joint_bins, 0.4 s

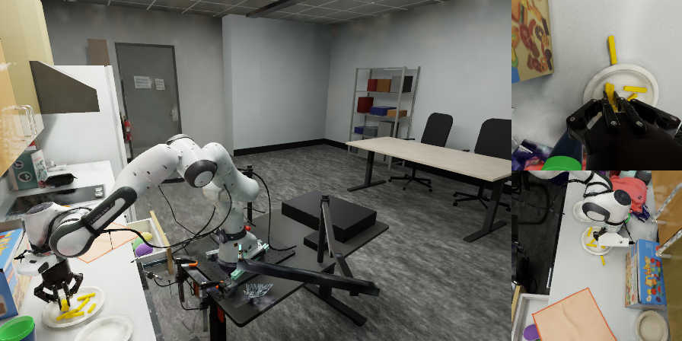R joints 34 42 -43 -97 33 124 -103, 668 -17 19, -1 0 -100, -99 13 1, 18. Camera 701 971 716, -63 -72 -30, -75 66 0

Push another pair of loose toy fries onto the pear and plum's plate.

128 128 128 128 128 128 128 0
